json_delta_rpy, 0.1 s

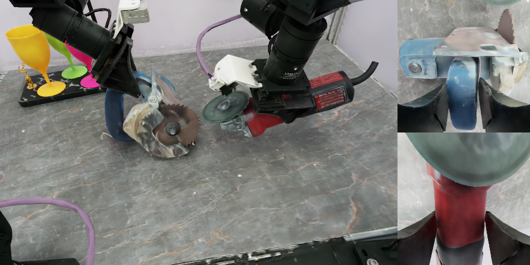R 276 -152 111, 25 12 -96, 96 8 26, 62. L 335 135 145, 7 -75 -66, -100 -9 -1, 38. Camera -144 24 441, 73 -2 -68, -6 -100 -4

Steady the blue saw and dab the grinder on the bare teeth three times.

{"right": {"position": {"x": -0.1, "y": -2.5, "z": 1.9}, "rotation": {"roll": 0.2, "pitch": -0.2, "yaw": -0.1}, "grip": 0.24}, "left": {"grip": 0.00}}
